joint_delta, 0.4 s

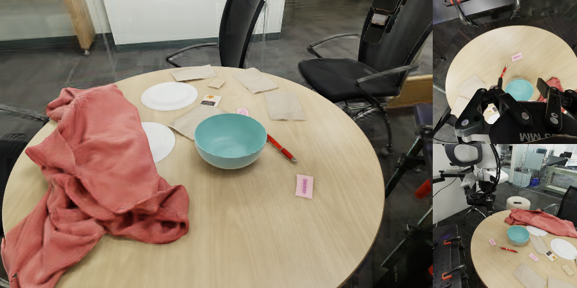R joints -1 -27 3 -156 4 133 13, 384 20 318, 5 4 -100, 26 96 6, 71. Camera 449 483 447, 31 -69 -65, -92 -39 -1

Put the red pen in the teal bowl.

R487613469514521602480494
